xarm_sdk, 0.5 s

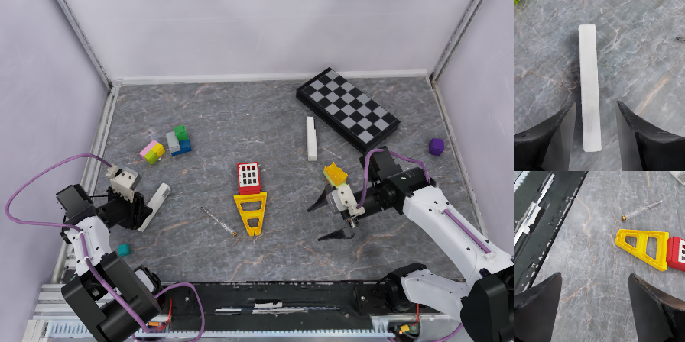R 138 -99 176, -23 90 -36, 93 31 20, 66. L 231 350 78, 70 -40 -59, -48 -88 3, 38. Camera -164 13 955, 49 3 -87, 0 -100 -3
right.set_servo_cartesian([137.9, -98.9, 176.2, 151.6, -65.5, 134.9])
right.set_gripper_position(666)
left.set_servo_cartesian([230.9, 349.7, 77.9, 176.7, -53.9, -25.8])
left.set_gripper_position(382)

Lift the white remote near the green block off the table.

right.set_servo_cartesian([137.8, -98.8, 176.3, 151.5, -65.6, 135.0])
right.set_gripper_position(660)
left.set_servo_cartesian([234.6, 353.7, 47.5, 179.9, -54.6, -28.4])
left.set_gripper_position(392)
